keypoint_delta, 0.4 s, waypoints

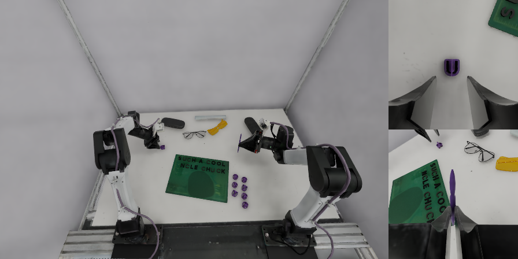R 217 689 485, -92 10 38, 39 32 86, 6. L -220 772 553, 71 69 15, 20 0 -98, 45. Camera 825, -2 76 65, 100 3 0

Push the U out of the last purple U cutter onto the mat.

R501499502501501505497497494 L503523502509489493511489502
